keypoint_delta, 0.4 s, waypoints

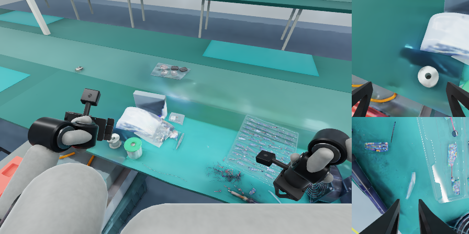R 331 552 214, 0 100 -1, 75 1 66, 22. L -267 433 390, -14 66 73, 97 23 -2, 89. Base. Camera 599, 0 71 70, 100 0 0

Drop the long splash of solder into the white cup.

R500507497497500495503500501 L500500500 B500500500
